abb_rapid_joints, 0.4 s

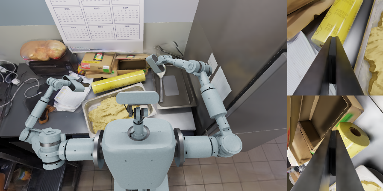R joints 29 100 -56 -42 -15 -23 -123, 769 -63 161, 42 50 -76, -49 -58 -65, 0. L joints 26 47 -57 -94 -69 70 20, 587 407 170, 44 -47 -76, -74 -68 0, 0. Camera -198 -9 1271, 52 -2 -85, -2 -100 1
T_ROB_R: MoveAbsJ [28.8,100.2,-55.6,-42.3,-14.7,-23.3,-122.9], vmax, fine, tool0;
T_ROB_R: g_MoveTo 0.0;
T_ROB_L: MoveAbsJ [25.8,47.4,-57.1,-94.1,-68.9,70.3,19.6], vmax, fine, tool0;
T_ROB_L: g_MoveTo 0.0;

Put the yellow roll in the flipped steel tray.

T_ROB_R: MoveAbsJ [25.8,98.9,-53.3,-40.6,-15.2,-23.1,-126.7], vmax, fine, tool0;
T_ROB_L: MoveAbsJ [25.4,48.1,-57.0,-89.3,-70.3,69.6,24.2], vmax, fine, tool0;
